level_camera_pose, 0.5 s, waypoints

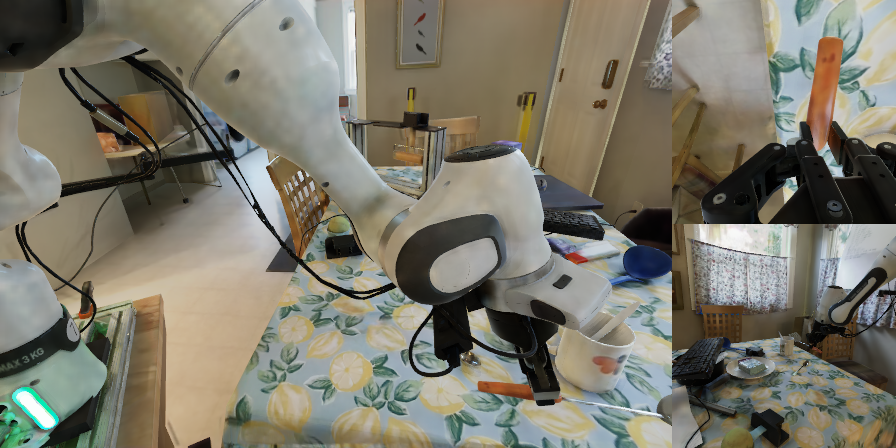R 254 410 302, 33 94 -9, 23 1 97, 21. Camera 482, -2 43 90, 100 6 0
R564603326533594491523501597021

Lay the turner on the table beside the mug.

R580609319534594495512500599000
